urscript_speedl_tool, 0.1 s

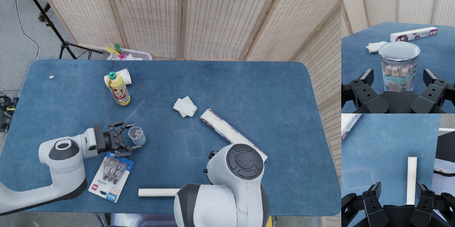R 137 722 64, 0 100 0, 1 0 -100, 60. L -139 809 228, 91 32 28, 30 0 -96, 85. Camera 877, 0 93 37, 100 0 0

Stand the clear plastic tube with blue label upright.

speedl(in_tool([0.000, 0.000, 0.000, 0.00, 0.00, 0.00]), a=5) # right
rq_move(74) # right
speedl(in_tool([0.009, -0.002, -0.024, 0.00, 0.00, 0.00]), a=5) # left
rq_move(1) # left
